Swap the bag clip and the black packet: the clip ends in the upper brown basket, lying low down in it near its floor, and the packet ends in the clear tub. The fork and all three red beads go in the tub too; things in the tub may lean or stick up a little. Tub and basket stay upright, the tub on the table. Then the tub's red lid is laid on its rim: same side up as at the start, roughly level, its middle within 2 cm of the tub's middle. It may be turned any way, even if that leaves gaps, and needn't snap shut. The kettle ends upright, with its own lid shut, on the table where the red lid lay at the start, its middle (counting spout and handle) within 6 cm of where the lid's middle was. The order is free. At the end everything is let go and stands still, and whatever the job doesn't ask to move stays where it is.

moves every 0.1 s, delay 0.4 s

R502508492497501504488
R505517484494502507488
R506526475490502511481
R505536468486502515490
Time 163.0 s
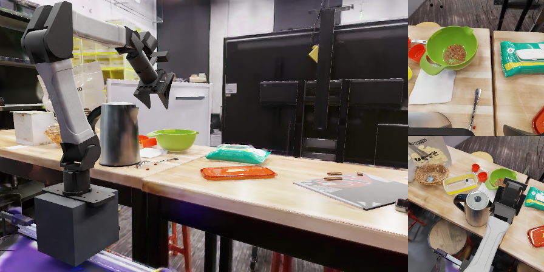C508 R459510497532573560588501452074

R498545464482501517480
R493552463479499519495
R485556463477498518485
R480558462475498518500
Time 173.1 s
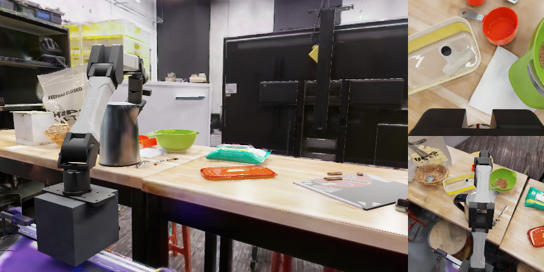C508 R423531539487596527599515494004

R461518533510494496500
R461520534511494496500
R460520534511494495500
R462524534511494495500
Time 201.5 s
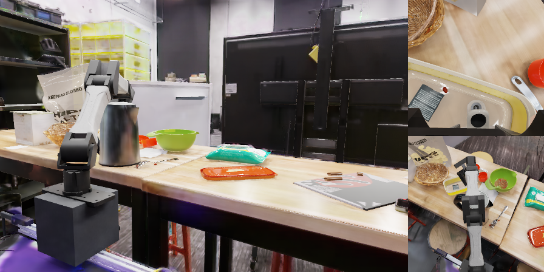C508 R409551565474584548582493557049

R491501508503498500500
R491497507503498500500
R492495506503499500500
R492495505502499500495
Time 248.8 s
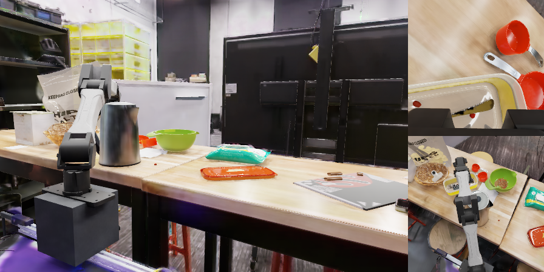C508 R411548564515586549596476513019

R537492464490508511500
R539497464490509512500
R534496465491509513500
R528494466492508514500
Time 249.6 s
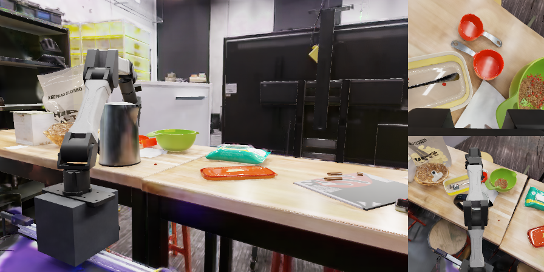C508 R428532552512590541599485503019

R524497465494507514505
R523498463494507514500
R521498462494506513500
R519497462495506512500
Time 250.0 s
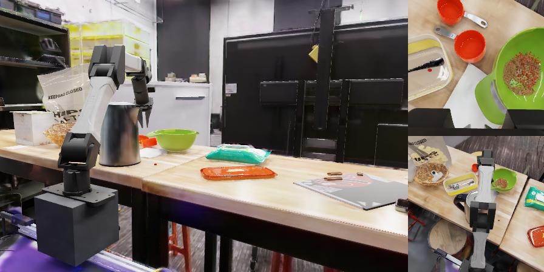C508 R439532544506594535600496495020

R518497462496505511500
R516498460497505510500
R515499460498505510500
R513499460498505509500
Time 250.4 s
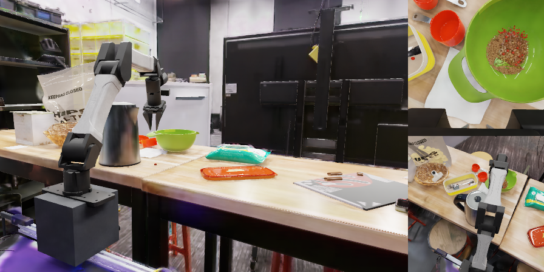C508 R450533534499596529599506485024

R513499462500505507500
R509500462500506506500
R507501462500507504500
R503501466501508501500
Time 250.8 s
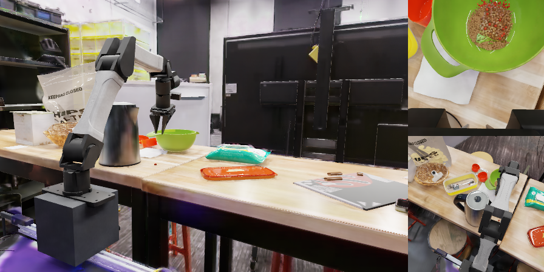C508 R458535522493597524596513476024

R500502468501509499500
R495503468501510496500
R494504471500512494500
R497502481501511494500
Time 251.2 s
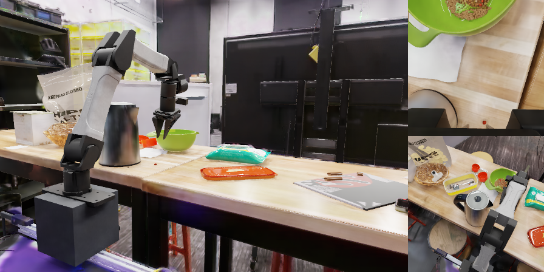C508 R461537507489598519593517467024

R501507492501510494500
R503512498502508495500
R502516498501507496500
R502513499501507496500
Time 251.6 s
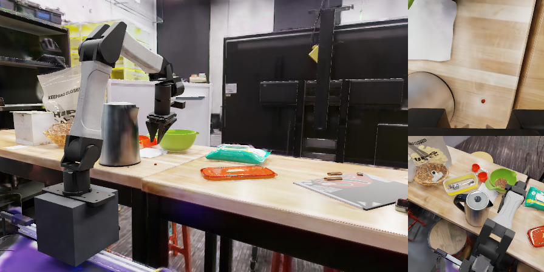C508 R457540495491598516591515461024

R503508504503505496500
R504505508504504496500
R503504509504503497500
R502505508503503498500
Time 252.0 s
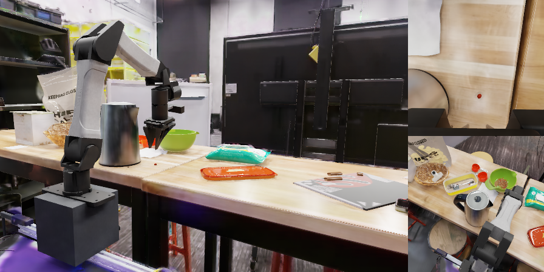C508 R456545491494599514589512455024

R501507507503502498500
R500509506
R500507505
R500505505
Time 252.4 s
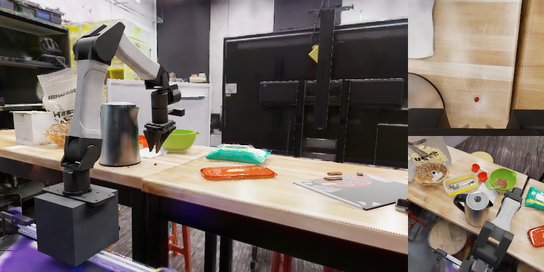C508 R457547491496599515588511453024

R500503505
R499503504
R499503503
R499503503
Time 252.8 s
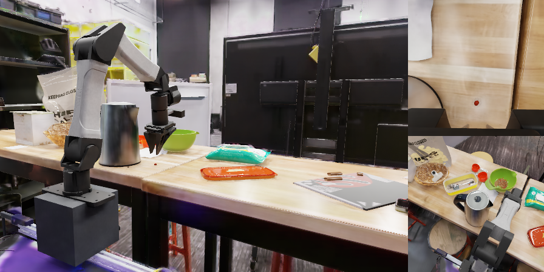C508 R457549492497599516588510453024

R499503502
R499503501
R500502500
hold
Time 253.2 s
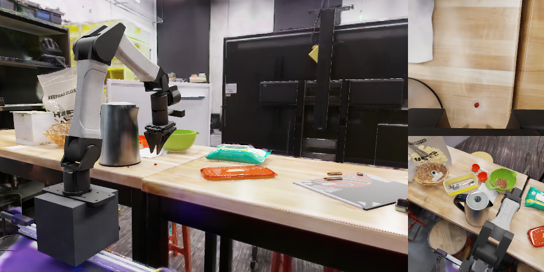C508 R457549493498598517588510453024

hold
hold
R500509502
R500517504
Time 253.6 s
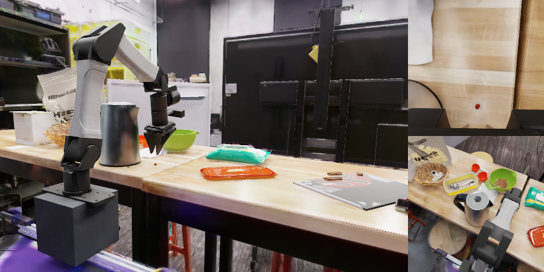C508 R457549493498598518587510452024

R500523505
R500524505
R501519507
R502515508
R502512508
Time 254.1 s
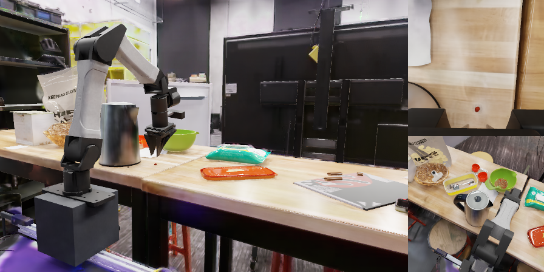C508 R457552494498598517587510452024

R502512506
R501509504
R501506502
R500504502
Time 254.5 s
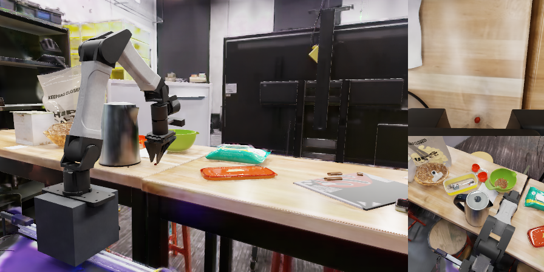C508 R457558495498599517587510452024

R500504502
R500504501500500500495
R500504501500500500495
R500504502500499501495
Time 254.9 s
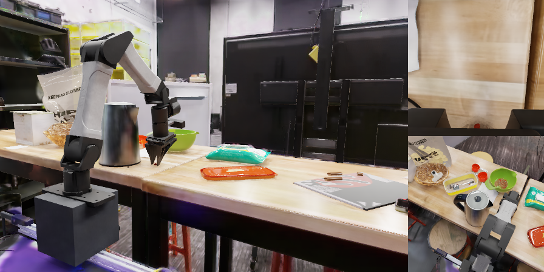C508 R457559496498599517587510452024

R498504502500499501495
R498503502500499501495
R498503502500499502495
R496503503501499503495
R497503503501499503495
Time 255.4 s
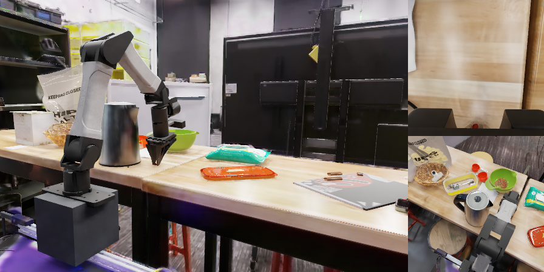C508 R458560495500599516587508451016

R496503503501499503495
R496503503501499503495
R496503503501499503495
R496491503501499503508
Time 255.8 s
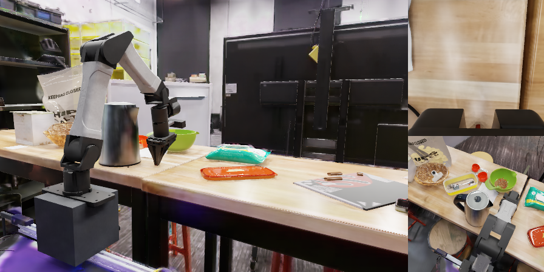C508 R459560495501599516587507451006

R495480503501499503500
R496472503501499503500
R496464502
R497469499
R495476496
R495481494
R495482495
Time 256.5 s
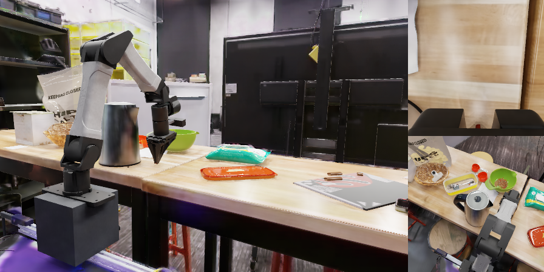C508 R459558496500599517587508451006

R497482497
R497482498
R498483499
R499486499
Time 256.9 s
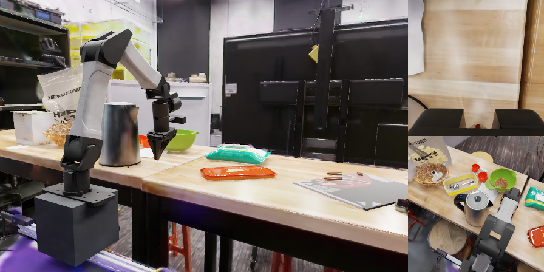C508 R458555497499599516587509451006

R499491499
R499498499
R500501499
hold
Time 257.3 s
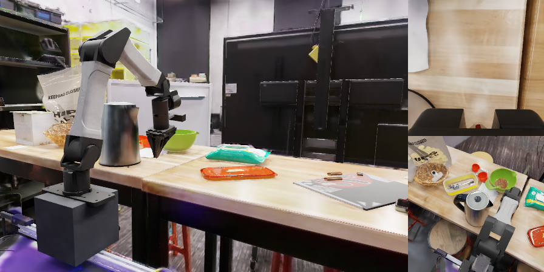C508 R458552496498599516587509452006

hold
hold
hold
hold
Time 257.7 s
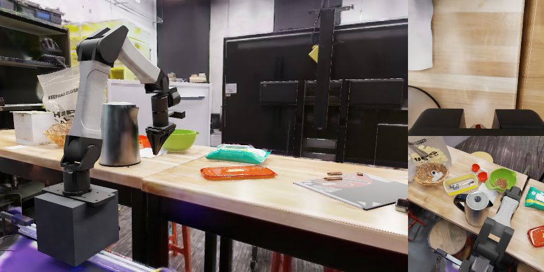C508 R457550496498599516587510452006

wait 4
R502496511500497502500
R504491522500494503500
R505487532500491505500
R502488532499489506500
R494490528497487507500
R488490526495487507500
R480491524495487506500
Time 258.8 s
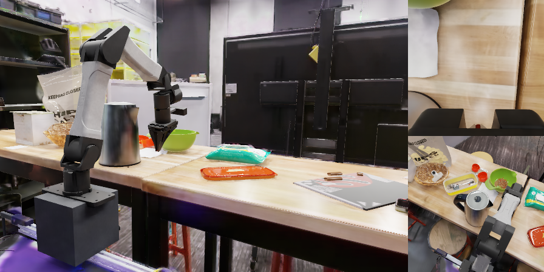C508 R460547501498598519588511453006

R476492523495487504500
R471494519495488503500
R470495519495489501500
R469497518496490500500
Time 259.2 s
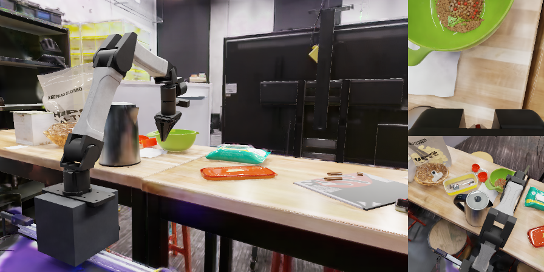C508 R461540516493597523592515463006

R469498519496490498500
R469501518497491497500
R470503518498492495500
R470507517499493493500
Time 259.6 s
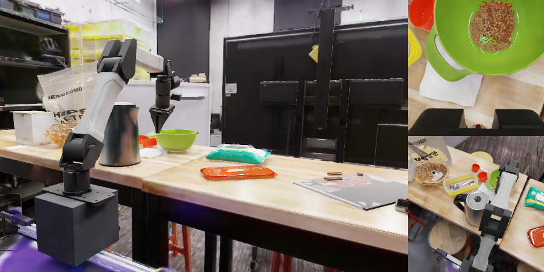C508 R454534526490597524596516475006

R471508518500493491500
R471510521501494490500
R473510525504494489500
R474511528506495489500
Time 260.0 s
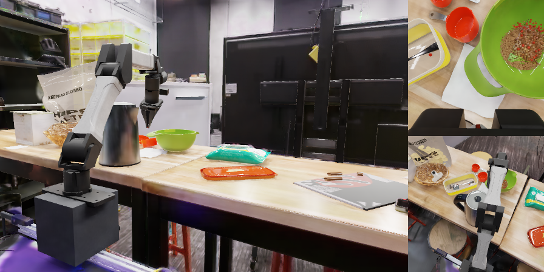C508 R442530535489596527598514488006

R476512531507495489500
R476513535509495488500
R476514537510495488500
R476515537510494487500
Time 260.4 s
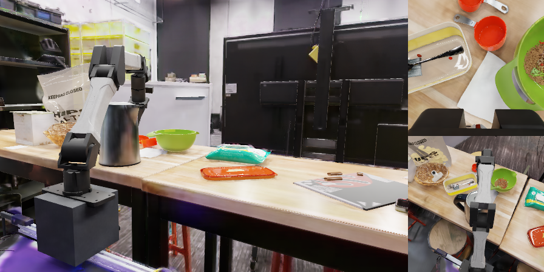C508 R429530540493596528600507500006

R476515538511494487500
R479519539511494488500
R481523537511494488500
R488532535509495489500
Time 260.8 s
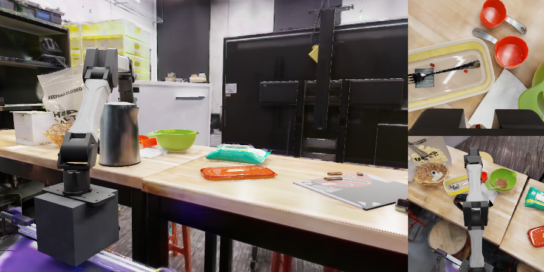C508 R418532547498594535600499509006

R495536531507497491500
R501533522504499493500
R506536516502500494500
R507536511500500495500
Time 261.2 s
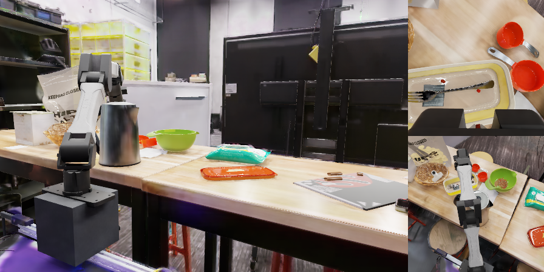C508 R408536556502590543598490516006

R507536509500500495500
R507534508499501495500
R507533506499501496500
R507530505499501496500
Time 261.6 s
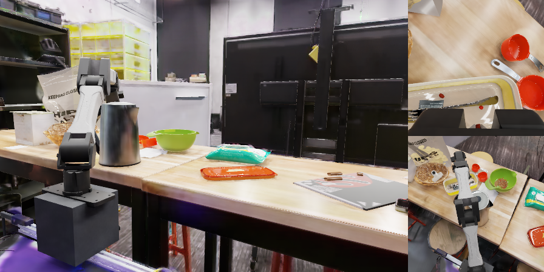C508 R406542562504587548597485518006

R507529504499501496500
R507528504499501496500
R507530504498501496500
R507531503498501496500
